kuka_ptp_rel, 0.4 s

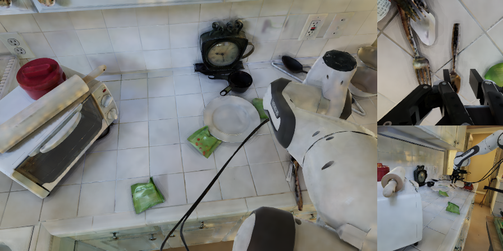R joints -47 17 8 -104 -6 133 17, 527 -434 64, 13 -15 -98, 78 63 1, 31. Camera 171 33 763, 52 -13 -84, -24 -97 0

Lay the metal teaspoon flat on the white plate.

PTP_REL {A1 0.26, A2 2.81, A3 -0.48, A4 0.08, A5 -0.47, A6 2.76, A7 0.20}
GRIP(30.3)
